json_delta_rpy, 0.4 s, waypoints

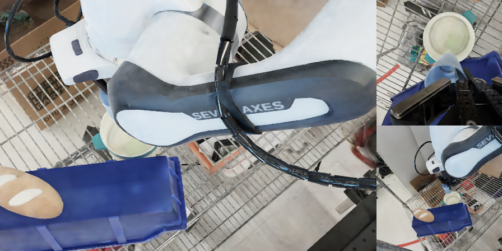R 686 197 218, 12 4 -99, -86 -49 -12, 5. Camera 340 332 864, 35 -26 -90, -60 -80 0

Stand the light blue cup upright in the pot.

{"arm": {"position": {"x": 32.7, "y": -11.9, "z": -106.4}, "rotation": {"roll": 0.2, "pitch": 1.3, "yaw": 2.7}, "grip": 0.00}}
